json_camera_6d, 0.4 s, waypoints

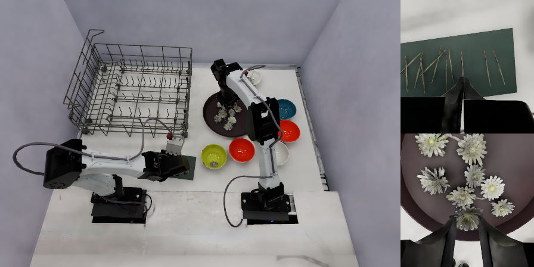R 123 -129 1073, 28 27 92, 57 72 -39, 30. L -112 130 972, 16 -21 96, 97 23 -11, 1. Camera 976, 2 -47 -88
{"right": {"position": [0.123, -0.129, 1.073], "rotation": [0.772, -0.634, -0.047, 0.571, 0.724, -0.386], "gripper": 0.030}, "left": {"position": [-0.112, 0.130, 0.972], "rotation": [0.202, -0.949, -0.241, 0.966, 0.234, -0.112], "gripper": 0.001}}

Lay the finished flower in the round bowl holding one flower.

{"right": {"position": [0.095, -0.139, 1.001], "rotation": [0.603, -0.798, -0.014, 0.768, 0.585, -0.262], "gripper": 0.023}, "left": {"position": [-0.091, 0.124, 0.948], "rotation": [0.299, -0.919, -0.259, 0.866, 0.375, -0.331], "gripper": 0.000}}
